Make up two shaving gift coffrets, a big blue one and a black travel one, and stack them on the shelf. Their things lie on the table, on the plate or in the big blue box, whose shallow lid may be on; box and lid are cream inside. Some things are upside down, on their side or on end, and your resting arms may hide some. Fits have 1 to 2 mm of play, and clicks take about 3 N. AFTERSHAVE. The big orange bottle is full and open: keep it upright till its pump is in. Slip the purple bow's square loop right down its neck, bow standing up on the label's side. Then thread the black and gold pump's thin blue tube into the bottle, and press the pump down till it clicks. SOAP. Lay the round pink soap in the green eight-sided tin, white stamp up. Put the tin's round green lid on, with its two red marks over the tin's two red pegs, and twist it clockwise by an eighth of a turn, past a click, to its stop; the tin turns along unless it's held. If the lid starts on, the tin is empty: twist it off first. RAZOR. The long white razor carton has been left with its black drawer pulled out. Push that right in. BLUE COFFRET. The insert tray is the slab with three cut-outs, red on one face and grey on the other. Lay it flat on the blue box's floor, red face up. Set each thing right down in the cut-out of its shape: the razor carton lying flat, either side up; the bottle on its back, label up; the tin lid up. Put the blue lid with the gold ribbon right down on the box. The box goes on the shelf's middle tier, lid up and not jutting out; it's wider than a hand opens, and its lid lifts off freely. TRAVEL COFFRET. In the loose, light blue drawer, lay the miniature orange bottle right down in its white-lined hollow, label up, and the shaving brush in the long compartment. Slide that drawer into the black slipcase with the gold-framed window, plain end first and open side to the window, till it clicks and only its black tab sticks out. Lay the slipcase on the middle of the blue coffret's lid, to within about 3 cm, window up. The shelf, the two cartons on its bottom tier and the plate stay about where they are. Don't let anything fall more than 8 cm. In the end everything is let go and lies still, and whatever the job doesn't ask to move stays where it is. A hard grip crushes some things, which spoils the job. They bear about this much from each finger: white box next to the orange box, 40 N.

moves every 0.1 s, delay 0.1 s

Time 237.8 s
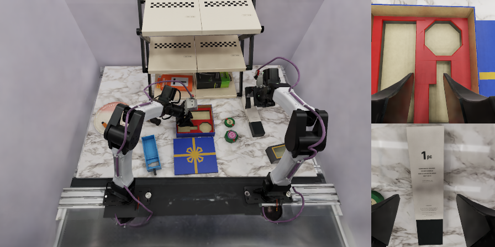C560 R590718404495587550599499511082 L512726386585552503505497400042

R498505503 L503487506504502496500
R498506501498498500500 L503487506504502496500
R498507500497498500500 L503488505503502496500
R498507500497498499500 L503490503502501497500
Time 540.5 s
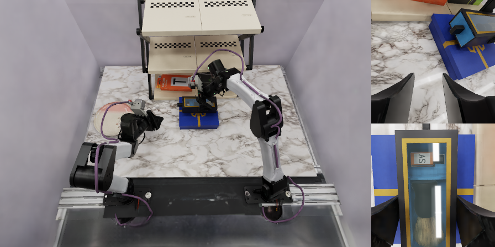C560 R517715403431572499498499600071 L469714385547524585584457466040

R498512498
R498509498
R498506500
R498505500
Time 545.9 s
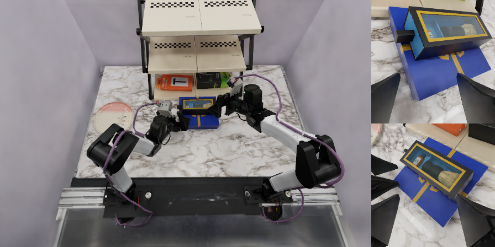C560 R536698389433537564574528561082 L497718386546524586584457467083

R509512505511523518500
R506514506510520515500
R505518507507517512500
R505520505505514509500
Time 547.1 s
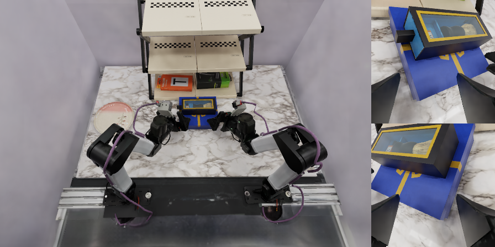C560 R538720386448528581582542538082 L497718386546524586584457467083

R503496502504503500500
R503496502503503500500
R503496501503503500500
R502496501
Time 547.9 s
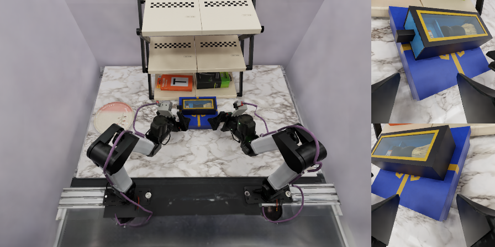C560 R539719387451525583583541537082 L497718386546524586584457467083

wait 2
R500499501501499501500 L501498501501500499500
R499496502503499501500 L502496502503500498500
R498501502503499502500 L504501502503500498500
R496508502503499501500 L506506502503500498500
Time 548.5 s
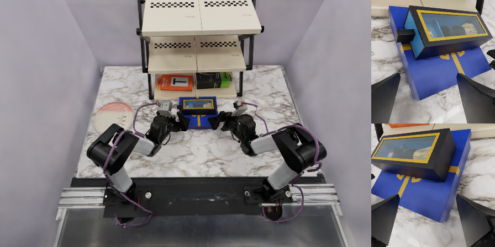C560 R539718387450523584583542538082 L497718386546524586584457467083

R496519500500499500500 L506516501501501499500
R496524498498499499500 L506521499
R497518498 L504515500501500499500
R498512500 L505509500
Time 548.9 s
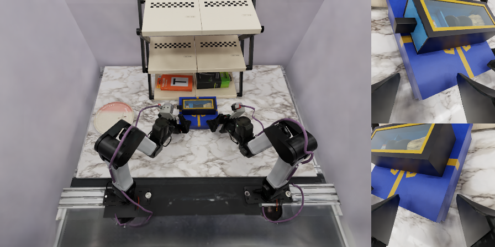C560 R538724387450525583583541538082 L498725386547526585584458467083

R498507501501501500500 L505501502503499498500
R497506501 L504504501501499499500
R496506499499501500500 L504504501
R496506499 L506504501
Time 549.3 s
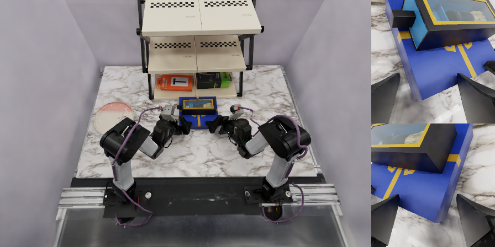C560 R537726387450523583583541538082 L499726386547524585584457466083

R495506499497500499500 L507504501
R494507499497500499500 L509505501
R494506500497500499500 L510504501
R493506500497500498500 L511503501
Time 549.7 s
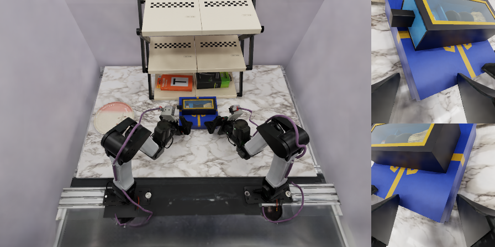C560 R535726386450523584583541538082 L500726386546524586584457467083

R493504501497500499500 L511501501
R493503502 L510500502
R494503502 L508500503
R494503502498498499500 L506500503
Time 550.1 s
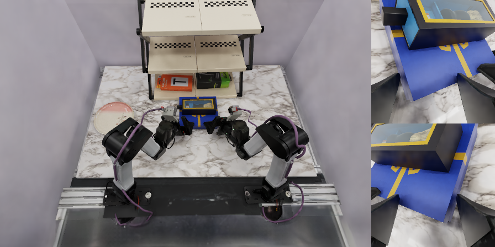C560 R535726386451523584583541537082 L502726385546524585584456467083

R494503502498498499500 L506500503
R494503502497498499500 L506500503
R494503502497498499500 L506500503
R494503501498498499500 L506500503
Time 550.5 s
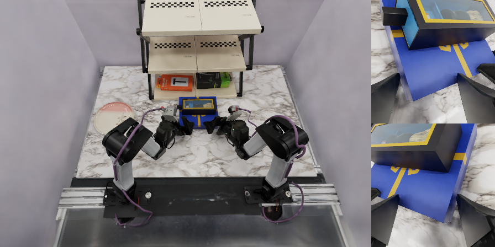C560 R535726387452523584583541537083 L502726386546524586584457467083

R495503499498498499500 L505500502
R496503498498497499500 L505500501
R496503497499497500500 L505501500
R496503497499497500500 L505500499
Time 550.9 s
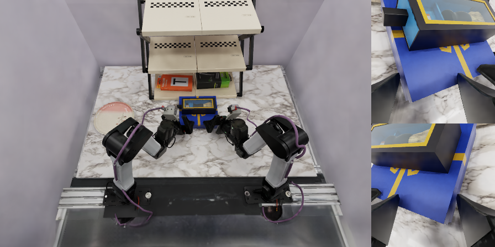C560 R534726388452524585584541536083 L502726387544525586585457469083

R496502497499497500500 L505500499
R496502497499497500500 L505500499
R487497492499492502500 L514494494501508497500
R478492488500487505500 L523488490502513493500
R469486482500482508500 L533480485503517490500
R460479477501477511500 L542473480504522487500
R452474472502473513500 L551465474505527485500
R444468466503468515500 L559459468506532482500
R440462465505466516500 L563452466509534481500
R436456463508464517500 L567445465511536480500
R436451465510465517500 L567440466513535480500
R436446467511465517500 L567435467515535479500
R437443466511465516500 L567432467514535480500
R437440466510465516500 L567428467514535480500
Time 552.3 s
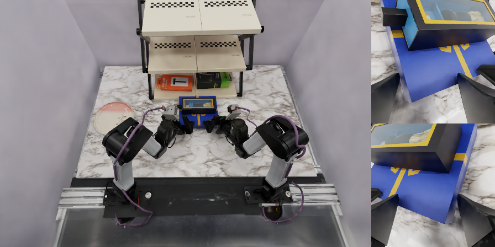C560 R534726387452524584584541536085 L502726387544525586585457469084

R437433466510465516500 L566422467513535480500
R438426466511465517500 L565415467514534480500
R438417468513466519500 L565407468515534479500
R438409470515467521500 L564399470517532477500
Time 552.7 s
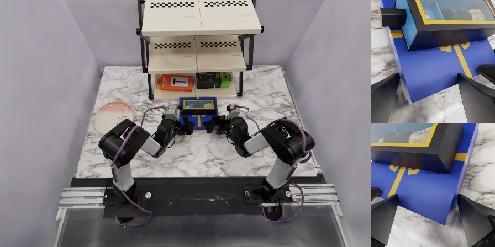C560 R534726386451530582584540536085 L502725385546529584585458468084

R438405473518468522500 L564396473519532476500
R438404474519468522500 L564395473520532475500
R438409474519468523500 L564401474520532475500
R438413474520468523500 L564404474520532475500
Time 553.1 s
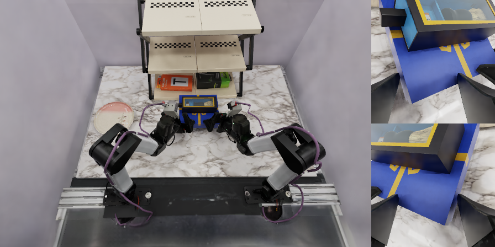C560 R534720385451530582584540536085 L502719385546529584585458468084

R438417474520468523500 L565408473520532475500
R438419474520468523500 L565410473521532474500
R438419474520468522500 L565410474521532474500
R438419474520468522500 L565411474521532474500
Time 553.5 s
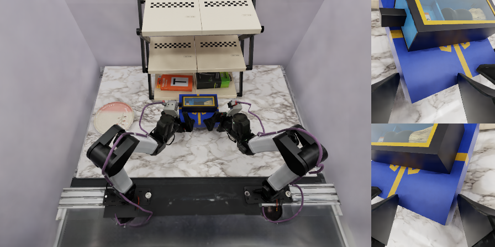C560 R534719385451530582584541536085 L502718385546530584585458468084

R438419474520468522500 L565410474521532474500
R438419474520468522500 L565410474521532474500
R438419474520468523500 L565410474521532474500
R438419474520468523500 L565411474521532474500
R439422473517468521500 L564413472518531475500
R440424471514468520500 L563415471516531477500
R441415468513469520500 L561406468515531477500
R442405466514469520500 L560397466515530477500
R442394465515470521500 L559387465516530477500
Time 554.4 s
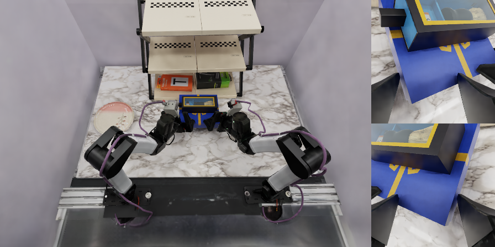C560 R534717384450533580584541535085 L502717383546532583585459469084

R443388465516470521500 L558381465516529476500
R444388465516471521500 L557382465516529476500
R445390465516471521500 L556384464516529476500
R445391464515472521500 L556386463515528476500
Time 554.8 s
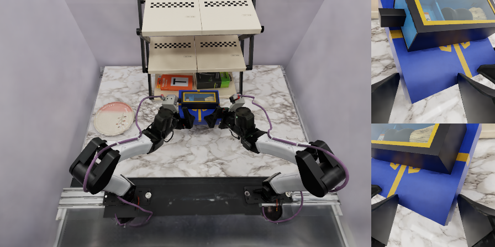C560 R534705381449533579583541537085 L502704381547532582585458468084

R445390464515472521500 L555386462515528477500
R446389463515472522500 L555386461515528477500
R446389462515472522500 L554386460515528476500
R447390461515473522500 L554388460514528476500
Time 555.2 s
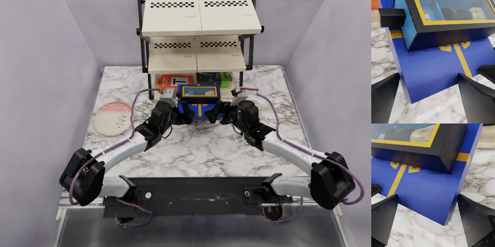C560 R533692379448533579583541538085 L501691379547532582585459468084

R446391461514473522500 L553389459514528477500
R446391461514473522500 L552390459514528477500
R445392461514472523500 L552392459514528477500
R443394461515472523500 L551394460514529477500
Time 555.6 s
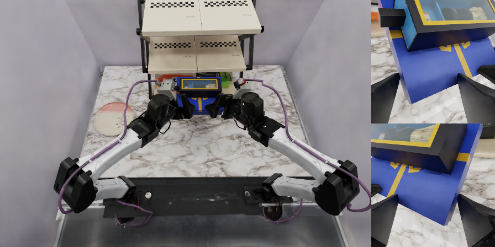C560 R532678377448532579583540538085 L500677377546531583585459468084

R442395462515471524500 L552396462515530477500
R439398468516470524500 L551399469517531476500
R436402474517469525500 L550402475518531476500
R434415480516469524500 L550415480517531476500
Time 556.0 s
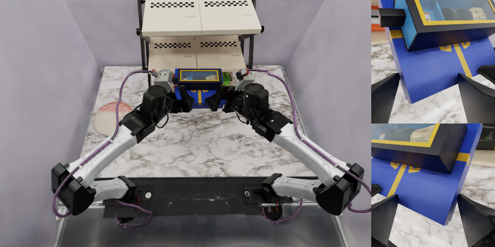C560 R531664377448529580583539539085 L499664377546529584585460467084

R435427481515469523500 L551427483516531477500
R439438477514469522500 L555438479514532478500
R442441474514469522500 L558442476514534479500
R444439471514469522500 L560440472514534478500
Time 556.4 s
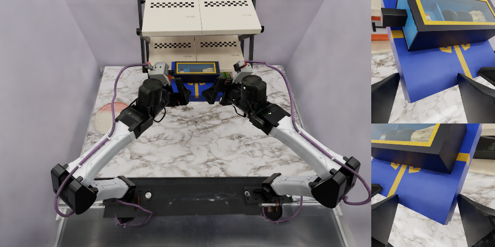C560 R528660381448528580583540540085 L496660381543527586586460470084

R445437469515469523500 L560437470515534478500
R445435468515469523500 L560436469515534478500
R445435468515469523500 L560436469515534478500
R445435468515469523500 L560436469515534478500
R445435468515469523500 L560436469515534478500
R445435468515469523500 L560436469515534478500
R445435468515469523500 L560436469515534477500
R444435469516468523500 L561436469516535477500
R443435469516468523500 L563435470516535477500
R444436475516468522500 L562436476516535478500
R445436481517468522500 L561436481517534478500
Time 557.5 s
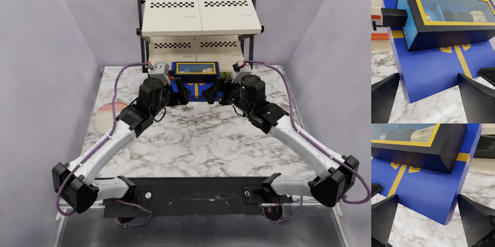C560 R528661382448529580583540539085 L496660382543528586587460470084

R444437486517468522500 L561436486518534478500
R443437487518468522500 L561436488518534479500
R442435492518468521500 L562434492519535479500
R441433495519468521500 L563432496520535479500
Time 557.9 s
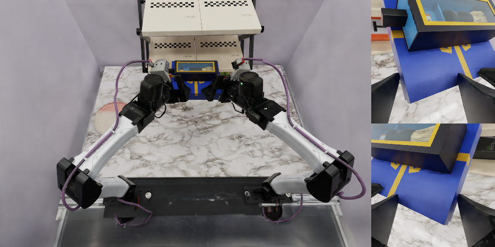C560 R528663386448530580583540538085 L496662386543530586587459471084

R440433499520467521500 L564432499521535479500
R439434499520467520500 L566433499521536480500
R438435499520466520500 L567434499520536480500
R436433498520466519500 L568433498520537481500
